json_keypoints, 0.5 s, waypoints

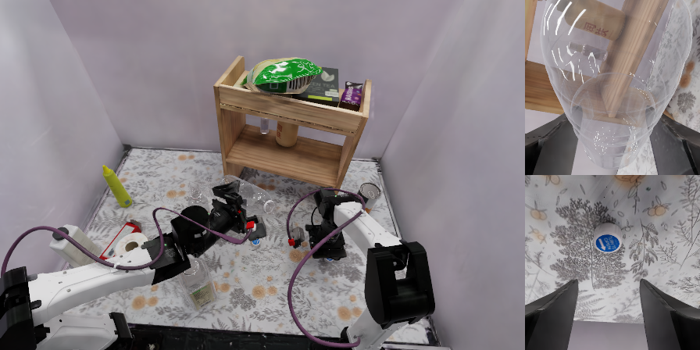R 285 -280 67, -2 0 -100, 100 9 -2, 55. L 315 4 298, 77 -63 -7, -31 -29 -91, 55. Camera -110 -50 866, 66 1 -75, 4 -100 3
{"right": {"points": [286.8, -280.1, 187.1, 247.8, -284.0, 67.7, 322.0, -276.9, 66.5]}, "left": {"points": [222.7, 79.5, 306.0, 303.8, -6.9, 264.0, 327.1, 14.6, 332.2]}}

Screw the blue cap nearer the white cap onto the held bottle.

{"right": {"points": [286.8, -280.1, 187.1, 247.4, -284.0, 67.7, 322.4, -276.9, 66.5]}, "left": {"points": [223.2, 79.8, 306.5, 310.1, -1.7, 284.0, 320.9, 8.5, 315.5]}}
